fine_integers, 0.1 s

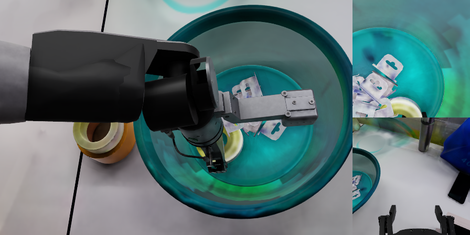R 365 -421 250, 75 30 -59, 39 -92 1, 70. L 332 -46 29, -4 3 -100, -98 -19 4, 28. Camera 172 -189 724, 29 30 -91, 10 -95 -28
36464,-42132,25030,-26050,-5324,-13361,7040,33186,-4641,2949,24207,-19899,-753,2849

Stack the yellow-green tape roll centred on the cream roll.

36464,-42132,25030,-26050,-5324,-13361,7040,33450,-4706,4599,24169,-18219,-847,0
